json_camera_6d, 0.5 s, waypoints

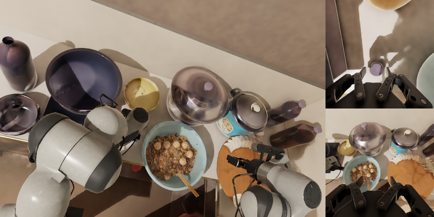R 310 212 939, -25 -7 96, 93 26 26, 88. L -211 158 1190, -35 38 86, 92 31 24, 69. Camera 1175, 34 -38 -86
{"right": {"position": [0.310, 0.212, 0.939], "rotation": [0.274, -0.962, 0.002, 0.927, 0.265, 0.264], "gripper": 0.088}, "left": {"position": [-0.211, 0.158, 1.190], "rotation": [0.177, -0.873, 0.454, 0.921, 0.309, 0.235], "gripper": 0.069}}

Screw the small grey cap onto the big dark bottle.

{"right": {"position": [0.310, 0.212, 0.939], "rotation": [0.274, -0.962, 0.001, 0.927, 0.265, 0.264], "gripper": 0.088}, "left": {"position": [-0.212, 0.161, 1.197], "rotation": [0.177, -0.874, 0.453, 0.922, 0.308, 0.234], "gripper": 0.026}}
